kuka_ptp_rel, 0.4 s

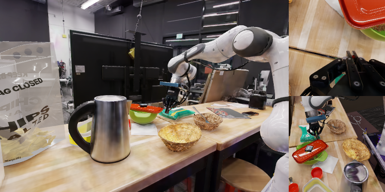R joints -31 20 19 -97 18 107 60, 610 -60 68, -7 43 -90, 99 17 1, 7. Camera -21 618 323, 78 -60 -17, -61 -79 4

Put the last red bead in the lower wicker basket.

PTP_REL {A1 -0.07, A2 0.11, A3 0.08, A4 0.08, A5 -0.06, A6 -0.01, A7 0.02}
GRIP(0.0)
